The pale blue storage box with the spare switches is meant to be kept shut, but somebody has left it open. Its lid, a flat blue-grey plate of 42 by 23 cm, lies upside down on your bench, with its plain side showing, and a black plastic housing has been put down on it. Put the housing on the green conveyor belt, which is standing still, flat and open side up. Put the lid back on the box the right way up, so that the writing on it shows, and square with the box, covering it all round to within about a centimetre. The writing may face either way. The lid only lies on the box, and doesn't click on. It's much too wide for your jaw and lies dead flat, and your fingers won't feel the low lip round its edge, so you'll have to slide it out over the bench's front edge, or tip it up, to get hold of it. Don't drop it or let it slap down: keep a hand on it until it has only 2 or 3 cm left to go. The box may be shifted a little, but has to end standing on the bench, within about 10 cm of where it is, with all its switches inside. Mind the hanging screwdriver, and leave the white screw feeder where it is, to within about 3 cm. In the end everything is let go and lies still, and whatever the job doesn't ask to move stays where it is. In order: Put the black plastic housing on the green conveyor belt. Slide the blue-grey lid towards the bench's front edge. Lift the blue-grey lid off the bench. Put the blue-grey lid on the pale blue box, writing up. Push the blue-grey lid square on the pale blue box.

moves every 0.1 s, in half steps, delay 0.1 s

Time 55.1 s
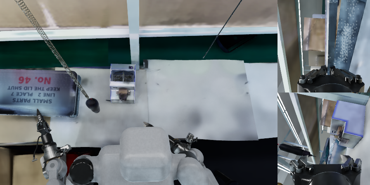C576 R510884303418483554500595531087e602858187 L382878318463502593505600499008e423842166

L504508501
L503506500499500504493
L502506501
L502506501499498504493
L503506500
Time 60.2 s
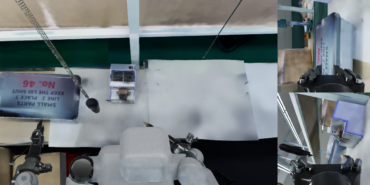C576 R510884303418483554500595531087e602858187 L388881304505535593499594465033e428818162

L497500485498498499540e506478499
L497500487498500499529e504476501
L497500487497500500518
L499500489500500500508
L499500489
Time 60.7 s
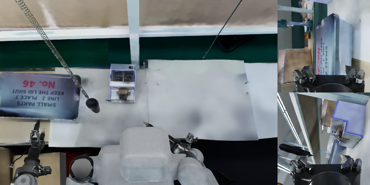C576 R510884303418483554500595531087e602858187 L388880301505535593499593465086e430815162

L499500489
L499500489e504482501
L499500489e504480501
L499504489
L499502489
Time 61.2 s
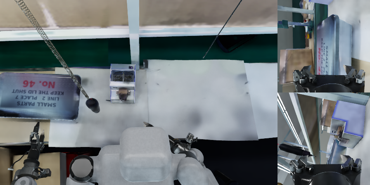C576 R510884303418483554500595531087e602858187 L388879299505535594499594465087e432813162

L499500489
L497500487
L498502490
L498502496
Le499490502
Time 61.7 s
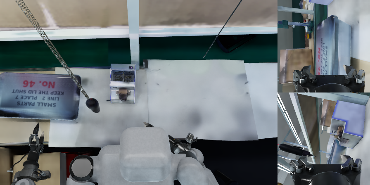C576 R510884303418483554500595531087e602858187 L388878297505535594499594465087e434812162

hold
L501504498
hold
hold
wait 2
L495510506498500499460
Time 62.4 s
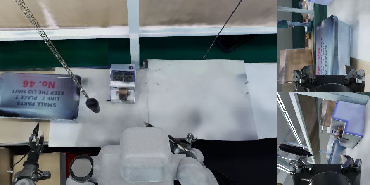C576 R510884303418483554500595531087e602858187 L388878296505535593499594465087e433811162

L490518512500500500460
L487522515500500500460
L486522514500498500460
L487522515500500500460
L487522515500500500468
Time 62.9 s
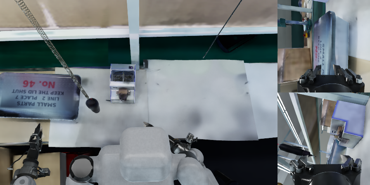C576 R510884303418483554500595531087e602858187 L385883300505536593500593464023e428815163

L486522514500500500486
L487522515
L487522515
L487522515
L492514516
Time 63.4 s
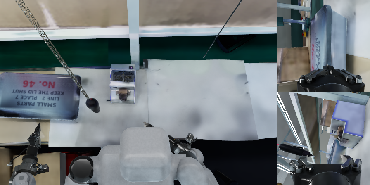C576 R510884303418483554500595531087e602858187 L382888303505536593500593464000e421820164

L496504517
L500500518
L502498520
L502498520
L502498520
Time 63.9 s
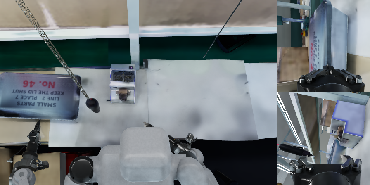C576 R510884303418483554500595531087e602858187 L382890308505536593500593464000e417822166

L502496501
L501494483
L497496472
L495496475
L495492475
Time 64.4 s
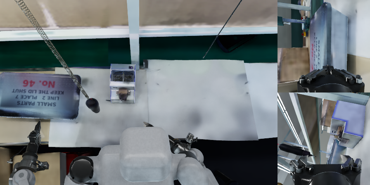C576 R510884303418483554500595531087e602858187 L382889306505536593500593464000e419821165

L498486475
L496484473
L498482475
L498482475
L498488480
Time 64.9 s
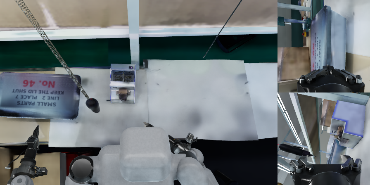C576 R510884303418483554500595531087e602858187 L382886299505536593500593464000e424817163

L497486482500500503540
L499482479500500500540
L499480476500500500540e517466498
L496482476500500500540e516466500
L498490483499500502540
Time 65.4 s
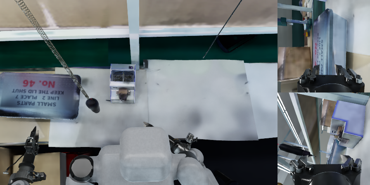C576 R510884303418483554500595531087e602858187 L381882294505535593500594465047e429813163

L496496492499500502534
L500496497500500500518
L500498500500500500507
hold
hold
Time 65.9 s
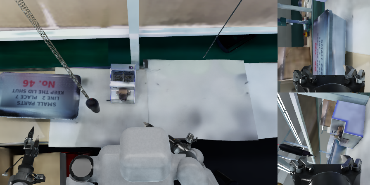C576 R510884303418483554500595531087e602858187 L381881293505536593500593464087e430810163

hold
hold
hold
hold
hold
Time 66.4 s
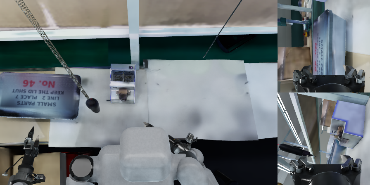C576 R510884303418483554500595531087e602858187 L381881293505536593500593464087e430810163

hold
hold
hold
hold
hold
